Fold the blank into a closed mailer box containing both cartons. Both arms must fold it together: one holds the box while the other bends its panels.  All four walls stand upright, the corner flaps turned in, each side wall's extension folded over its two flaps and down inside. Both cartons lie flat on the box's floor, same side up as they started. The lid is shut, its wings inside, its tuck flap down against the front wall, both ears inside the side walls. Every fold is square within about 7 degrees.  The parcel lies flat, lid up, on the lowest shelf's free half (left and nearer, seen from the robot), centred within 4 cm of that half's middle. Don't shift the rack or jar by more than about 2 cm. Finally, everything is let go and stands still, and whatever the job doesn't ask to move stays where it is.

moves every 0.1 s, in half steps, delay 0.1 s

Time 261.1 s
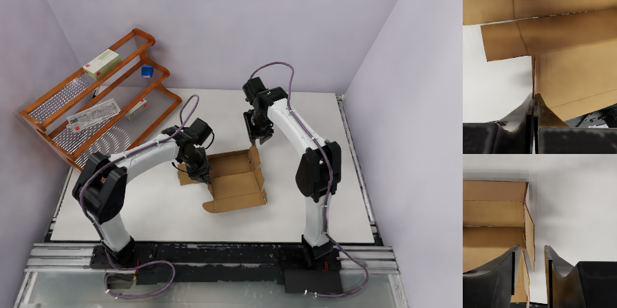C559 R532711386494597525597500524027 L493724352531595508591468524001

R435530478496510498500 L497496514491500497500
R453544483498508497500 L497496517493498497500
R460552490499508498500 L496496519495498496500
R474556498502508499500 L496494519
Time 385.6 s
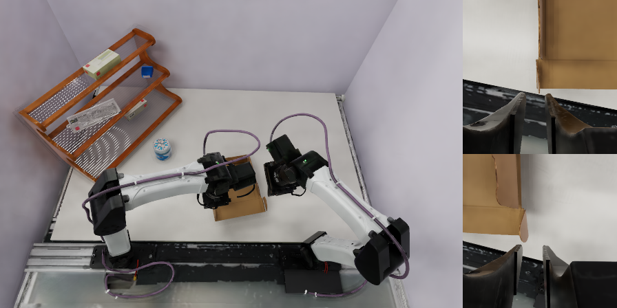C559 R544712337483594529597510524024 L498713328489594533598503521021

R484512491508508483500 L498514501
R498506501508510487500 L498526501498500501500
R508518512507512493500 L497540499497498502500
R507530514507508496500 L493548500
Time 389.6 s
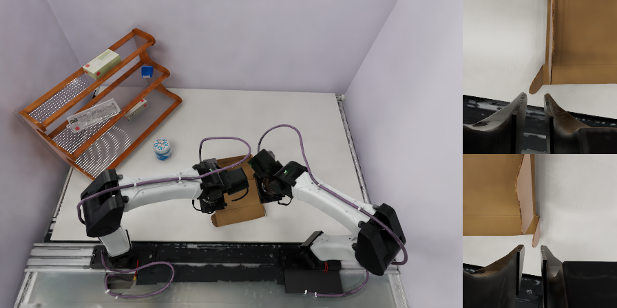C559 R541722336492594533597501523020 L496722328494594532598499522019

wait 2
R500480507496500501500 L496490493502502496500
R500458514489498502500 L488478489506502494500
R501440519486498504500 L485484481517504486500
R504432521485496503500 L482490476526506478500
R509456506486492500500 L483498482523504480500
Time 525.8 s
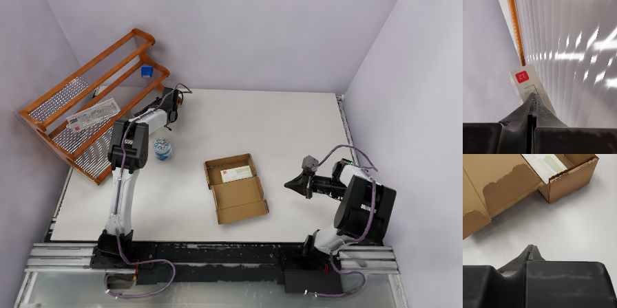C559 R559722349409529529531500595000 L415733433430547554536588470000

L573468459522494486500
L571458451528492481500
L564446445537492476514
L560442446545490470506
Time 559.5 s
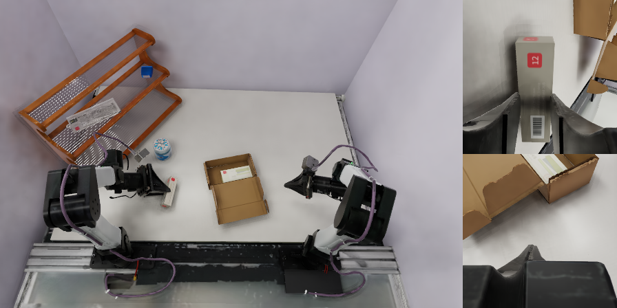C559 R559722349409529529531500595000 L455737349580552529555416497030

L508480497504502485490
L509480496503502486490
L508482494503502486490
L508482494503502486490
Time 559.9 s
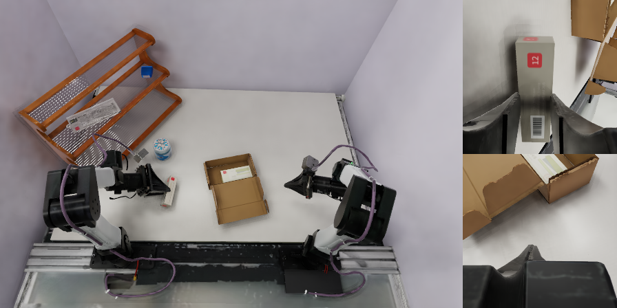C559 R559722349409529529531500595000 L455736350581550531553416497030

L508484494501502487490
L507486496502502492490
L503490498501502494490
L502494499
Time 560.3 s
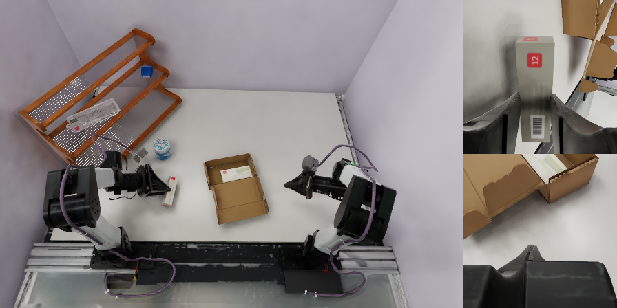C559 R559722349409529529531500595000 L456735349583546530549413496030

hold
hold
hold
hold
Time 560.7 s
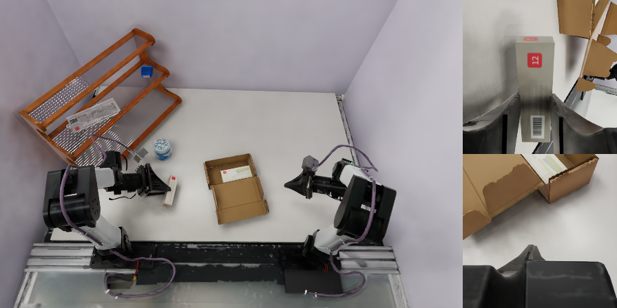C559 R559722349409529529531500595000 L457734349584545530548412496030

L499506498
L498510501
L498514501
L498518501
L498518501501500502514
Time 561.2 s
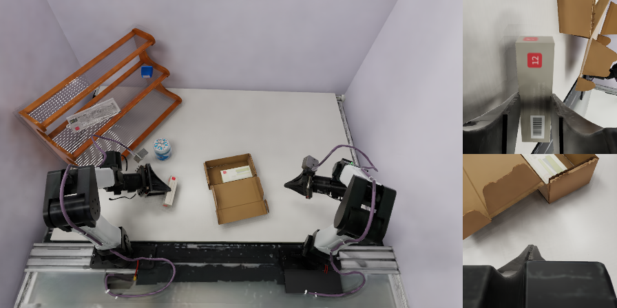C559 R559722349409529529531500595000 L457734349584545530548412496030

L500518500
L500514500501500502496
L498512501501500502488
L499512498500500500491
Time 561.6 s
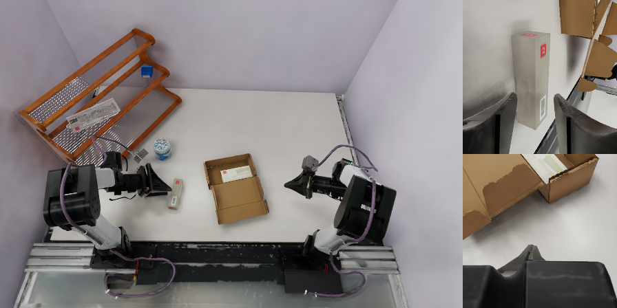C559 R559722349409529529531500595000 L457735349584545530548412495034

L499512498
L499512498
L500506500
L499502503501500502510
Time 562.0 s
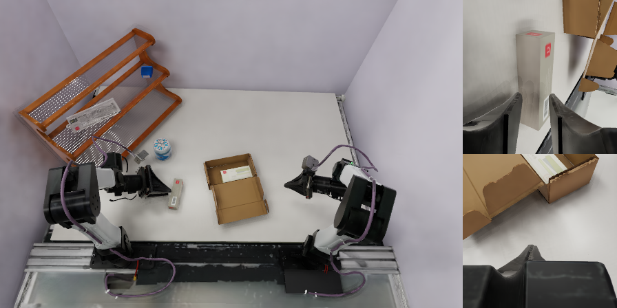C559 R559722349409529529531500595000 L457736349584545530548412497029

L499500503501500502510
L500500500501500502507
hold
hold
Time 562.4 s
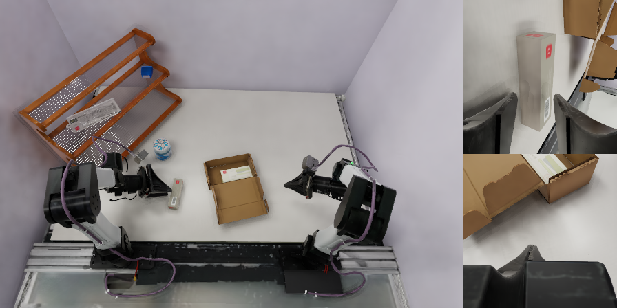C559 R559722349409529530531500595000 L457736349584545530548412496039

hold
L491494497
L481488493
L472482490
L467476490
L467470493
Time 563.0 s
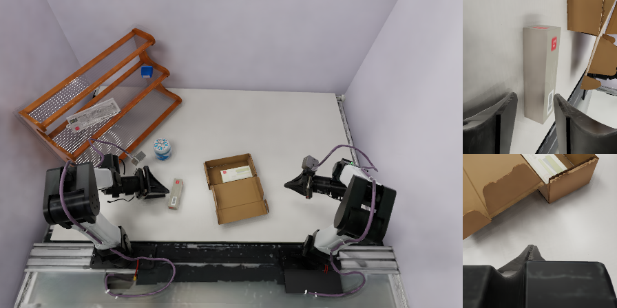C559 R559722349409529530531500595000 L454736347584545531548413498039

L469468489
L483466485504504514500
L494464484505504530500
L503462486507504546507
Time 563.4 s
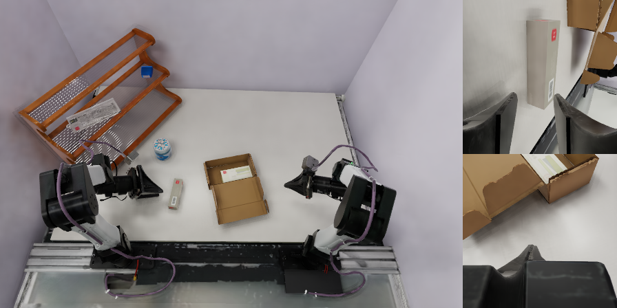C559 R559722349409529530531500595000 L449733347582547532551414496039

L502472484503502555507
L498486482493496558508
L490492485489490560500
L489496491490488562505
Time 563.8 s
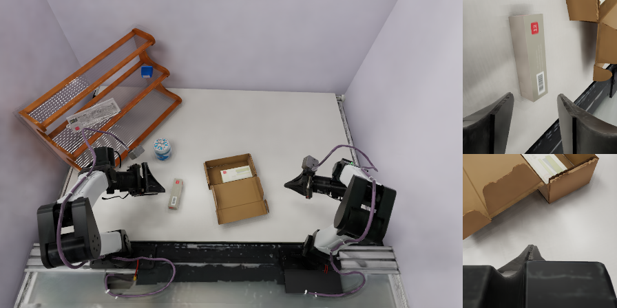C559 R559722349409529530531500595000 L452727345572561534568429485047

L487496494496486563500
L488502496498484562500
L487506499500482562500
L485508503502480561500
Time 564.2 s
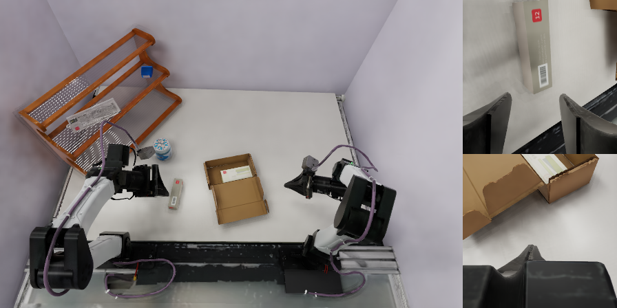C559 R559722349409529530531500595000 L454726341554578532584449483050

L484504508506480560500
L482502512510478558500
L482496517511480557500
L482494519512480547500
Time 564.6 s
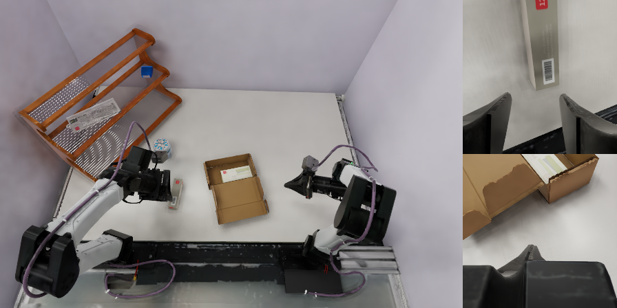C559 R559722349409529530531500595000 L456728338533588533594471481050

L482494519514478546506
L482496517515480548506
L482492517513482542500
L484488520513482530500
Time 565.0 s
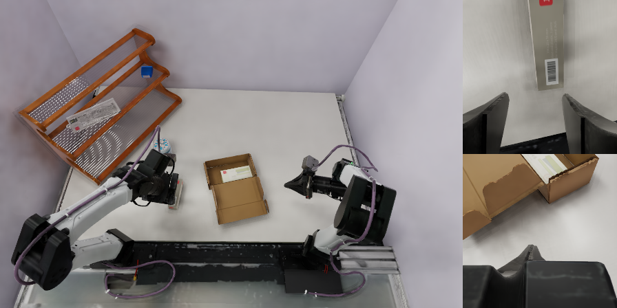C559 R559722349409529530531500595000 L457730337516592535598490481056

L478486524512482518500
L478484524512482514500
L484484523509486511500
L487484520509488511500
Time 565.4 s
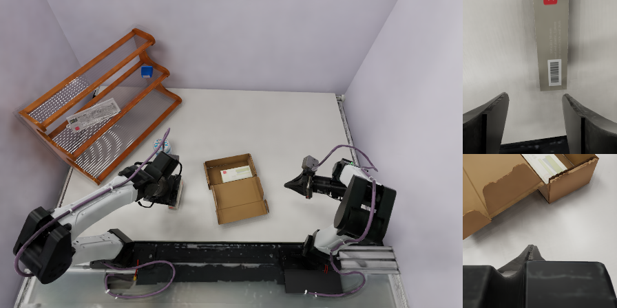C559 R559722349409529530531500595000 L456730337509593537599498483056

L491486518510492508500
L491492511506494506500
L492498506503496505500
L497498502
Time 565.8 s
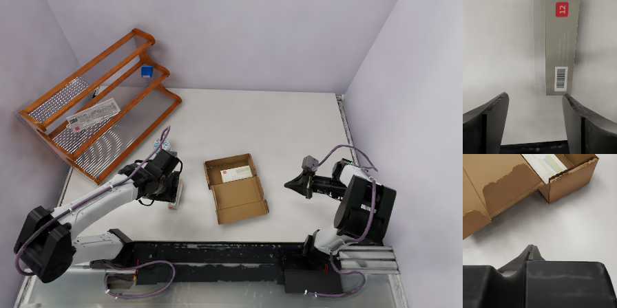C559 R559722349409529530531500595000 L455728340504591540599501488056

hold
hold
hold
hold
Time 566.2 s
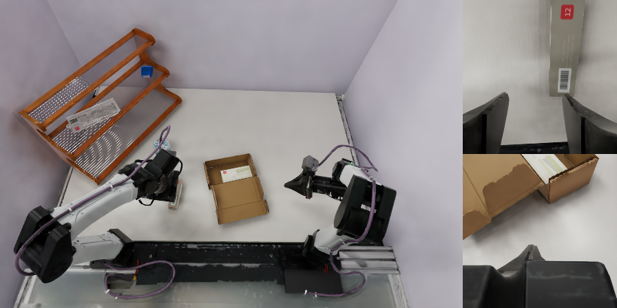C559 R559722349409529530531500595000 L454728340502591541599503489056

L518506517
L532510534499500498500
L532510534
L535506539504498495500
L535502539506496494500
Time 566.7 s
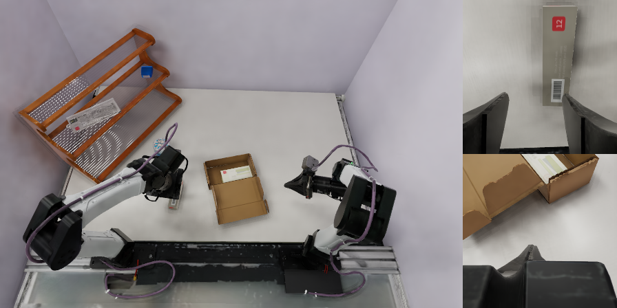C559 R559722349409529529531500595000 L457730343501592538599504488056

L537502541506496494500
L532502537507496496500
L520508523507498496500
L513512516505498497500
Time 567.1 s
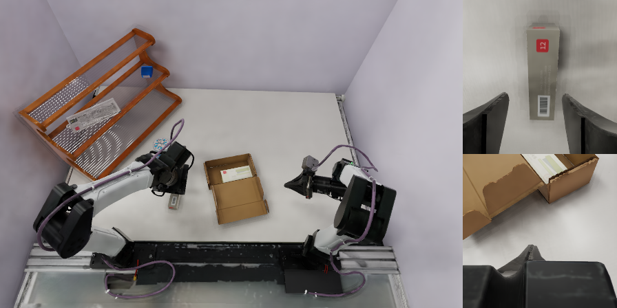C559 R559722349409529529531500595000 L461731347501592539599503490056

L508516512505498497500
L504522507
L502524503
L499530498
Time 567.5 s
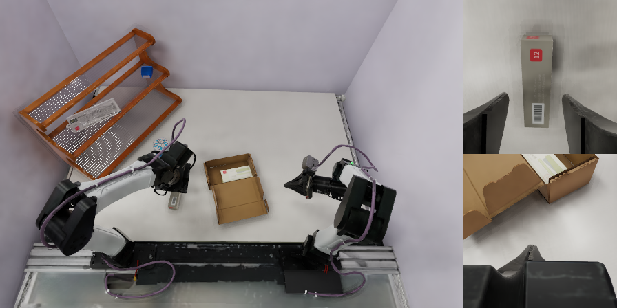C559 R559722349409529529531500595000 L463731349502591540600502490056

L495530496
L495526496
L496518498
L496516498500500500487
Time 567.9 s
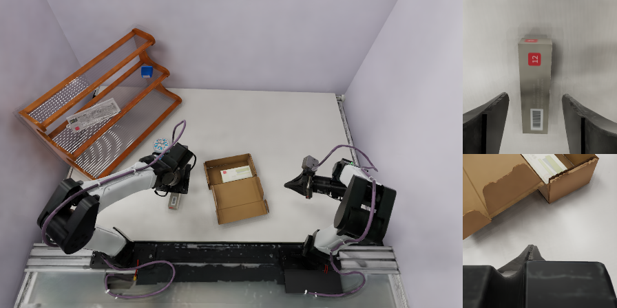C559 R559722349409529529531500595000 L463733349502591541600502490056

L494516494500500500487
L494516494498500501490
L494514494
L499506498
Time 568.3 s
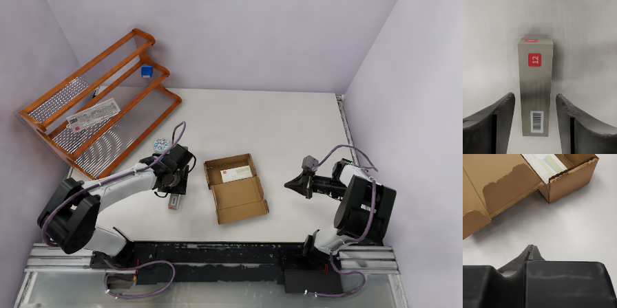C559 R559722349409529530531500595000 L463735349502591541600502490043

hold
L499502498500500500488
L499500498500500500488
L499500498500500500492
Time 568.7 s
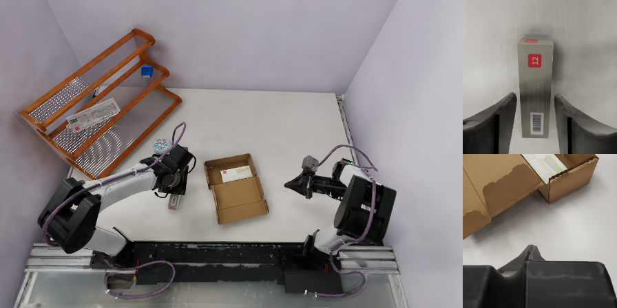C559 R559722349409529530531500595000 L463735349502591541600502490036

hold
hold
hold
L500498500500500500488
L500498500500500500488
